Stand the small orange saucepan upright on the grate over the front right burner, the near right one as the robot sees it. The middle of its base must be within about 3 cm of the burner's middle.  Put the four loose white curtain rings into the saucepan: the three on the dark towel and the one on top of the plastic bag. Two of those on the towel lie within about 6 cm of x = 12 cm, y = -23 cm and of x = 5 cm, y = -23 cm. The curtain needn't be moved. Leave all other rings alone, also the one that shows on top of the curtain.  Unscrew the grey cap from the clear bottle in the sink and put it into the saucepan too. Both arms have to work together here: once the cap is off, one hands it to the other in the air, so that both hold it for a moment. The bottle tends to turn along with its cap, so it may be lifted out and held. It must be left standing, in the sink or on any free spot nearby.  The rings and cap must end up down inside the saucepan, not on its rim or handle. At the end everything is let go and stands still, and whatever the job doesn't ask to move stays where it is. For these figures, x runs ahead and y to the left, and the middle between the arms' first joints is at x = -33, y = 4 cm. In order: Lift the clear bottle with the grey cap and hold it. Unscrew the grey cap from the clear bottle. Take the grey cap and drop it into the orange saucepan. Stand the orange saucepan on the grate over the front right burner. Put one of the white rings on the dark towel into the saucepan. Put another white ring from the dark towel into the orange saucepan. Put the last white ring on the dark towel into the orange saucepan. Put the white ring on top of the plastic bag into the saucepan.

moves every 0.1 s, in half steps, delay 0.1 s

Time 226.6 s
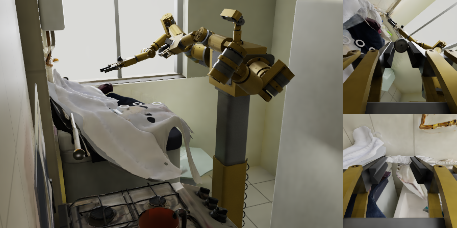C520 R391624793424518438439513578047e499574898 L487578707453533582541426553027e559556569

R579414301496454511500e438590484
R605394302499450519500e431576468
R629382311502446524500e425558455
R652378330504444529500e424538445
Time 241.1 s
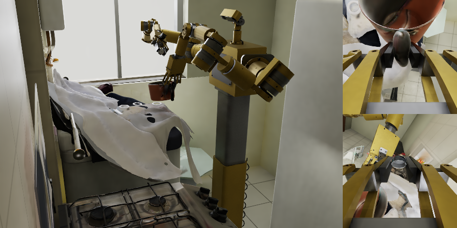C520 R486580707510527404421444476027e459579857 L496630695477589539587501550025e545551598

R504578478539504470490e491460443
R506596483552506464490e495444426
R511604493558512464490e501432415
R511604510564518466490e512422409
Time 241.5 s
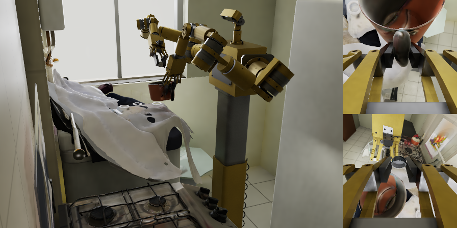C520 R486598705515553417409476468028e458571846 L496630695477589539587501550025e545551598

R507594528567524469490e526416407
R502574541566528477490e538412407
R499550551561530484490e548414411
R495526554555534490490e555422420
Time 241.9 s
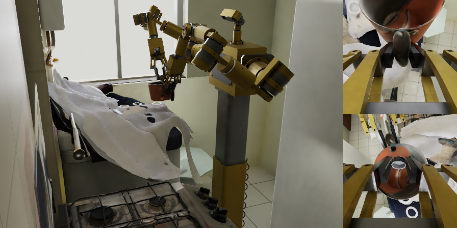C520 R486616713518583447402511484028e463555828 L496630695477589539587501550025e545551598

R492506550546534496490e558430430
R493494542537528499490e555442443
R495488530527522501490e546458457
R498490516516514504490e529476474
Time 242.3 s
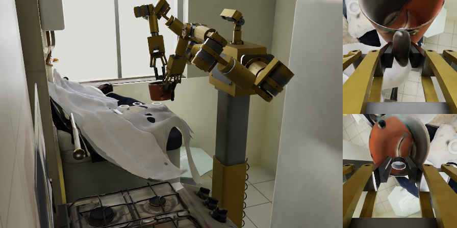C520 R485618724513595473402516512028e473542816 L496630695477589539587501550025e545551598

R501496504506504502490e512490491
hold
hold
hold
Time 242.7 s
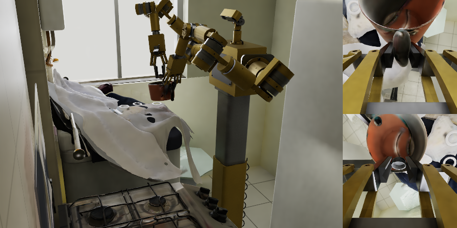C520 R485617725511597477403515517028e476540813 L496630695477589539587501550025e545551598

hold
R501526492e494506498
R508582473e481522487
R520624469e472536477
R525606479e476534478
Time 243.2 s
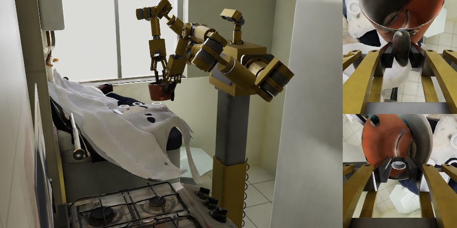C520 R486626721510596475403515517028e474542811 L496630695477589539587501550025e545551598

R517552495e488516491
R504512499
R500500500
hold
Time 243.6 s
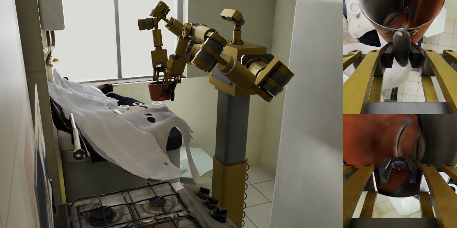C520 R489637720511597477402515516028e472545808 L496630695477589539587501550025e545551598

hold
R500502500500500500515
R500500500500500500515
R500500500500500500513
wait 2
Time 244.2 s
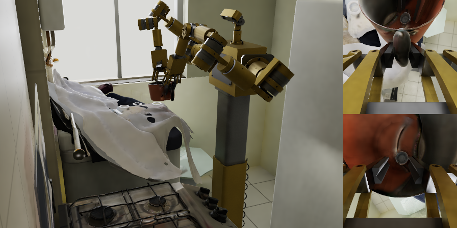C520 R489637720511597477402515516041e472545808 L496630695477589539587501550025e545551598

hold
hold
R498468506
R494436511
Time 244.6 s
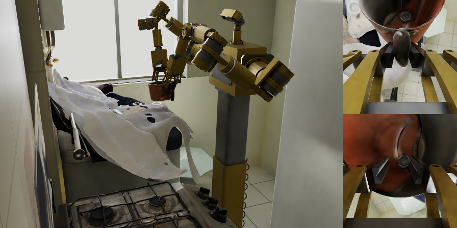C520 R488636720511597477402515516041e472545809 L496630695477589539587501550025e545551598

R487414512
R486406516499504502500
R469414531501516503489
R454428545504522501489
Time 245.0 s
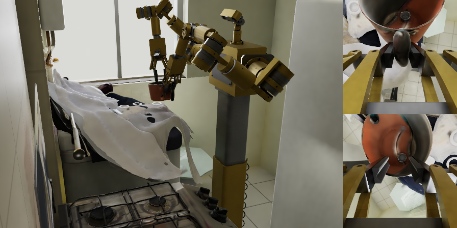C520 R485620724510597478403514519040e476540811 L496630695477589539587501550025e545551598

R450442548506524502487
R454450545506524502495
R474472525501514503500
R492490504
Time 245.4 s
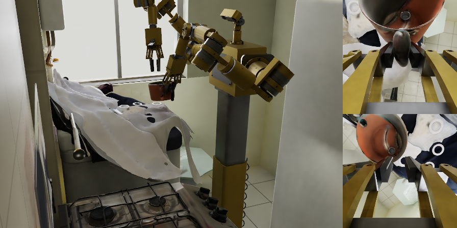C520 R477609733505598481407512534026e480536814 L496630695477589539587501550025e545551598

hold
hold
hold
R489514507503506499500e496504501
R459550519506522500500e485512507
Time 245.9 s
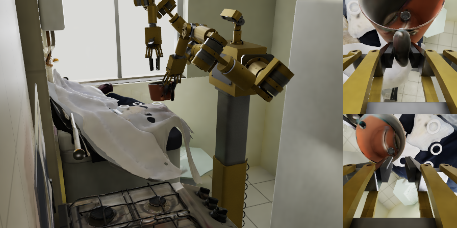C520 R476608734505598480407512536025e479536816 L496630695477589539587501550025e545551598

R425594541512540502500e472522519
R405630567516552502500e464530529
R406652589518556502500e459536536
R419658605518554502500e460538541
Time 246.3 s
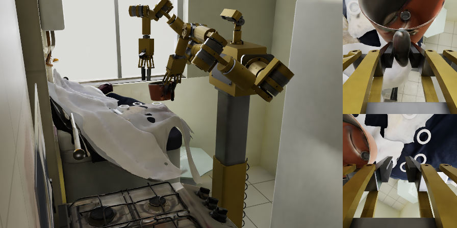C520 R461628743498599488423506564025e475540820 L496630695477589539587501550025e545551598

R442644606515548501500e467536539
R464616593513536500500e475528533
R484572562509520499500e484518520
R495530526503508499500e493508508
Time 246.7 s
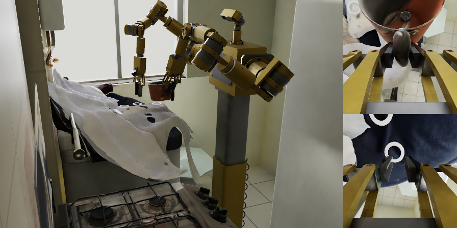C520 R450655762494600500447497585025e468546826 L496630695477589539587501550025e545551598

R500506506
hold
hold
hold
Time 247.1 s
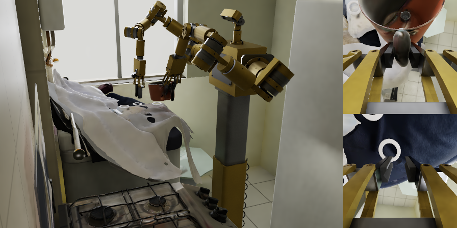C520 R450657764494600500449497586025e467547827 L496630695477589539587501550025e545551598

R491514495e496506488
R478540484501500503500e487518472
R476548485503500503500e485522467
R492528493e490514479
R500508500
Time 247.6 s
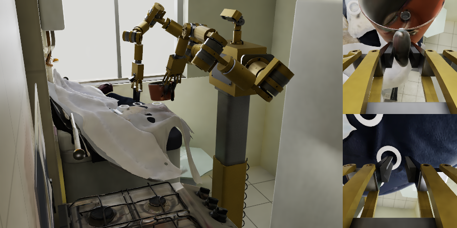C520 R446663761493600500449496586025e466549824 L496630695477589539587501550025e545551598

hold
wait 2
R501502498500500500493
R499506497499500502493
R499508497499500502495
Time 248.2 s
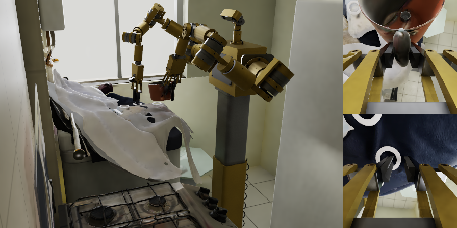C520 R446664761493600500449496586021e465550824 L496630695477589539587501550025e545551598

R501506498
hold
hold
R500502500
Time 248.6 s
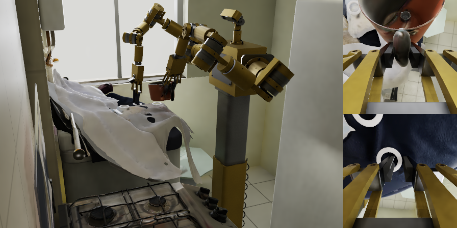C520 R446665761492600500449496586019e465550823 L496630695477589539587501550025e545551598

R500504500
R500504500
R500504500
hold
R500502500
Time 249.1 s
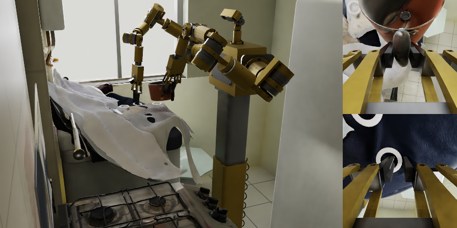C520 R446665761492600500449496586019e465550823 L496630695477589539587501550025e545551598

R500504500
R500504500
R500500500
hold
R500498500
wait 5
R500500500500500500482
R500500500500500500482
R500502500500500500491
R499500497500500500491
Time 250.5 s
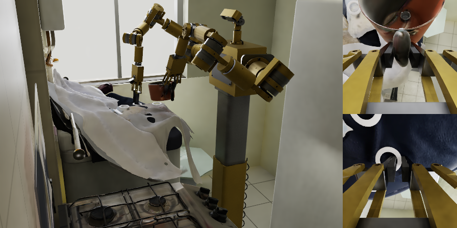C520 R446665761492600500450496586010e465550824 L496630695477589539587501550025e545551598

R500500500500500500491
R500470500494500498491
R501436498488500498491
R506414489484500496491
R511406483485500494491
R525412467488500493491
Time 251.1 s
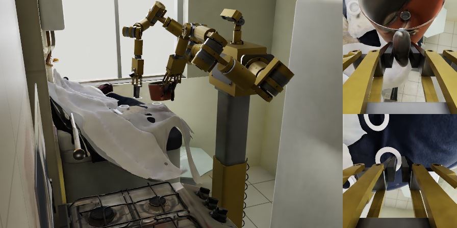C520 R447654760495600494449502586010e467547829 L496630695477589539587501550025e545551598

R541420453488500493491
R547424447490500492491
R549424448490500492491
R550426446490498492491
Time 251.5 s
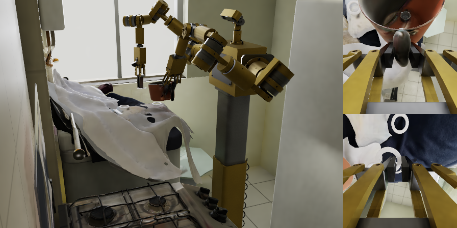C520 R455637751501599486450513586010e471543830 L496630695477589539587501550025e545551598

R549424448490498492491
R550430444494500493491
R553434443495500496491
R559440438
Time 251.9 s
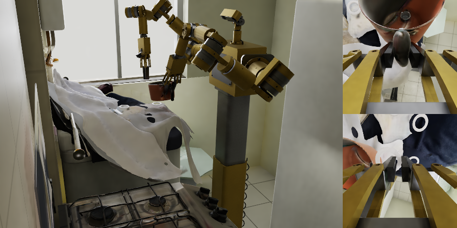C520 R466622740507598480451521585010e475539823 L496630695477589539587501550025e545551598

R561444437
R561446437
R561446437
R556452442
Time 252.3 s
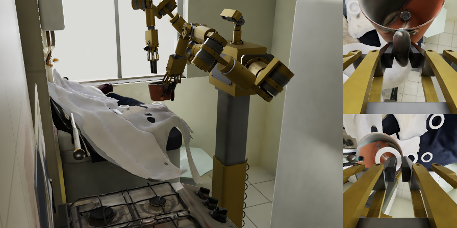C520 R478610728507598479451522585010e482535811 L496630695477589539587501550025e545551598

R552458446
R530478471
R510494489
hold
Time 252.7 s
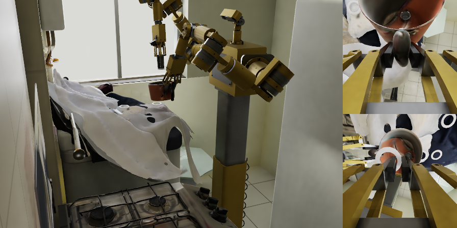C520 R486603719507598479450522584010e488533801 L496630695477589539587501550025e545551598

hold
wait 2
R496520494e495504496
R491570478501502503491e482518491
R493622468e467532486
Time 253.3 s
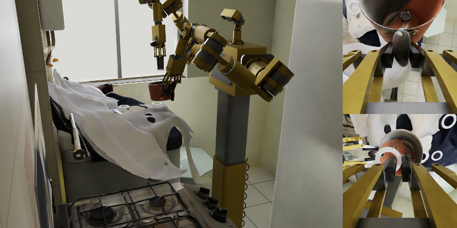C520 R486606717506597478450522584010e488534801 L496630695477589539587501550025e545551598

R507652469e459540485
R520644482503498497491e462540486
R521598495501496496491e474528490
R511542500e488512498
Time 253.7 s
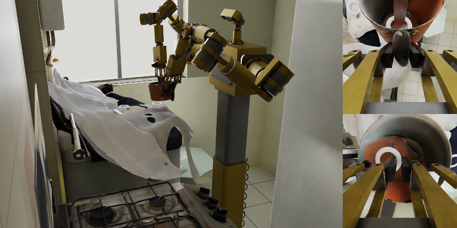C520 R488633711506598479450521584010e481540798 L496630695477589539587501550025e545551598

R501510503
hold
hold
hold
R500500500500500500529
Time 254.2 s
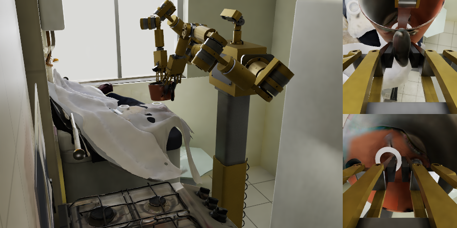C520 R489637712507598479450521584010e480542798 L496630695477589539587501550025e545551598

R500500500500500500529
R500500500500500500524
R500500500500500500506
hold
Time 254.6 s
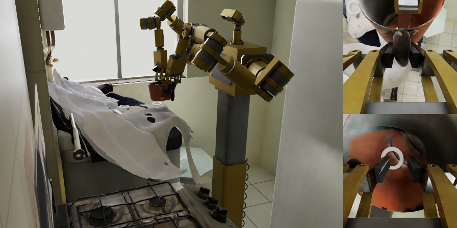C520 R489637712507598479450521584037e480541798 L496630695477589539587501550025e545551598

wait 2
R498466506
R494434511
R487412512
R486402514
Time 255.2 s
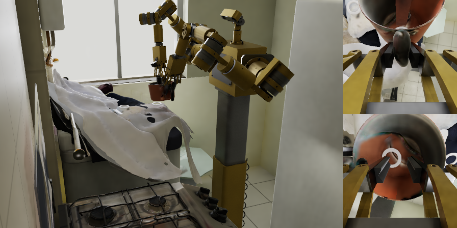C520 R487628714507598480450521584037e482539799 L496630695477589539587501550025e545551598

R469410531500502511492
R456424546501504520492
R454436551501504522490
R454446549499504519500
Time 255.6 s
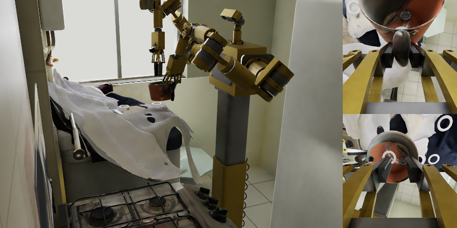C520 R481611721499598481450516585029e487533804 L496630695477589539587501550025e545551598

R473470528498502510500
R491488507
R499498502
hold
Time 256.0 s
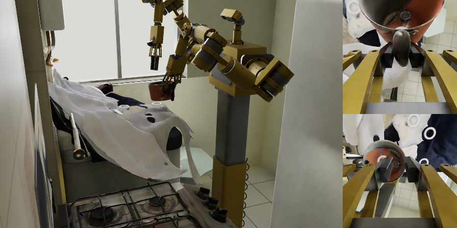C520 R476606726492598480450513585025e489530809 L496630695477589539587501550025e545551598

hold
R495506502502502501500e500500500
R481522510503504503500e493502508
R462544522502506507500e483506524
R448566536503508510500e474510537
R441582551503508510500e469512544
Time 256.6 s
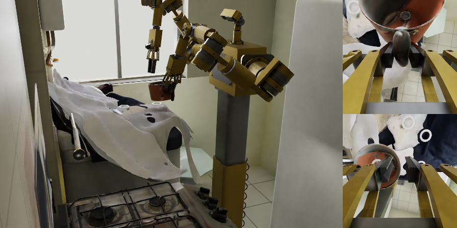C520 R471612729487597482452510587025e487530812 L496630695477589539587501550025e545551598

R444596560504506508500e466516552
R451606569504504508500e465520555
R468614576502502505500e463524559
R487614576e467526560
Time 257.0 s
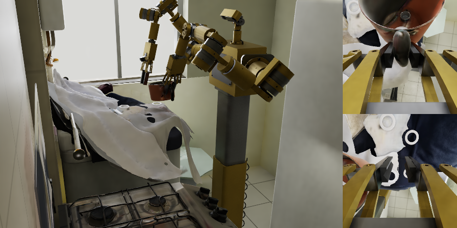C520 R460633741480597484455505589025e481534822 L496630695477589539587501550025e545551598

R507610575501496498500e470528557
R525604571499494497500e473528556
R539590563498494495500e480526550
R545572553498492493500e485522541
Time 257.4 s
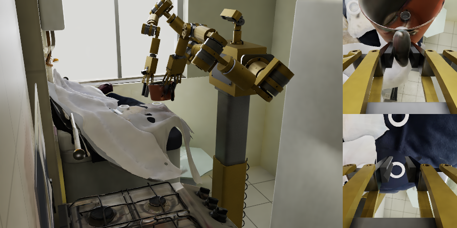C520 R461654755481597483453506588025e475539833 L496630695477589539587501550025e545551598

R539552538498494493500e488516532
R528532523498498495500e493510519
R511512510e497504509
R503502503
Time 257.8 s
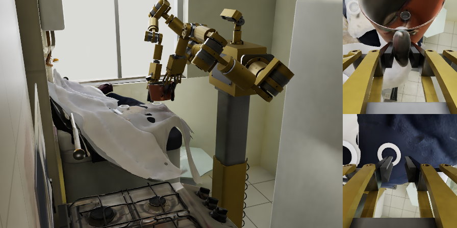C520 R468664761485597481450509586025e473542839 L496630695477589539587501550025e545551598

hold
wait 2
R494508493e496502488
R485524484501500503500e490506469
R485528484e488506464
